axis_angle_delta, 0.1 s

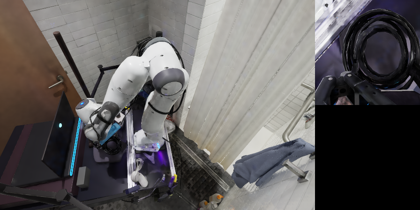R 291 33 114, -13 15 -98, 72 69 1, 80. Camera 53 470 986, -9 -62 -78, -99 15 0

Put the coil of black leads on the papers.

position: 2.1 0.1 -2.9; rotation: 0.42 0.86 0.31 1.8; gripper: 4.1
